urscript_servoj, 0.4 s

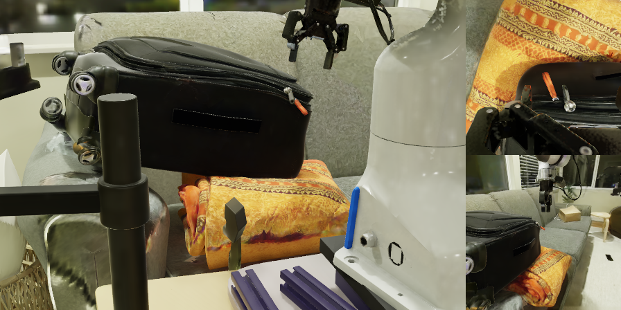R joints -16 41 0 -81 12 114 -31, 667 -142 395, -11 23 -97, -15 96 25, 89. Camera -523 345 607, 92 -24 -31, -26 -97 -1
servoj([-0.2810, 0.7137, 0.0084, -1.4220, 0.2029, 1.9833, -0.5401])
rq_move(1)

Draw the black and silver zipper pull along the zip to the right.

servoj([-0.2866, 0.6970, 0.0147, -1.4385, 0.2020, 1.9830, -0.5427])
